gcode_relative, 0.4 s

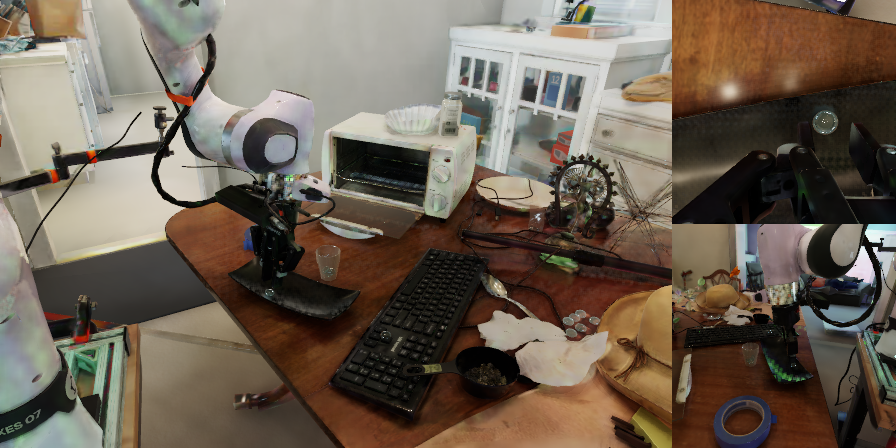R 351 246 46, -20 -8 -98, -42 91 1, 30. Camera 226 -481 542, 30 84 -46, 94 -34 -1

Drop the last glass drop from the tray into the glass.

G91 G1 X-1.1 Y-0.5 Z-10.2 A0.1 B-0.4 C0.0 S30.8
